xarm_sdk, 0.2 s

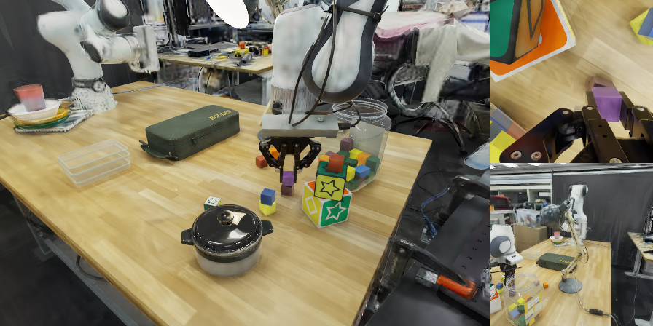R 482 76 47, 0 -1 -100, 73 68 0, 26. Camera 116 518 405, 66 -56 -49, -66 -75 -3
arm.set_servo_cartesian([481.8, 76.2, 47.0, -179.9, 0.4, 133.1])
arm.set_gripper_position(247)

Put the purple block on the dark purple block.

arm.set_servo_cartesian([481.8, 76.2, 47.0, -179.9, 0.4, 133.3])
arm.set_gripper_position(4)
